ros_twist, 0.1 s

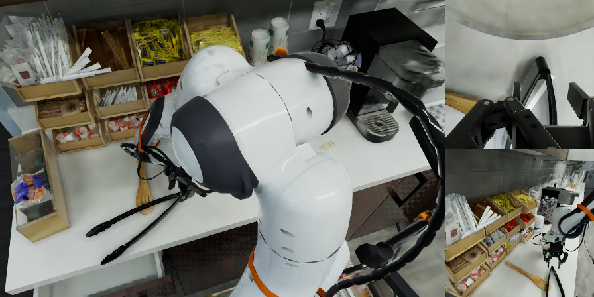R 397 148 48, -12 27 -95, -93 -36 1, 56. Camera -100 158 904, 58 -19 -79, -30 -95 1

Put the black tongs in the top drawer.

twist: {linear: {x: -0.001, y: -0.004, z: -0.030}, angular: {x: -0.03, y: 0.00, z: -0.02}}
gripper: {position: 0.056}
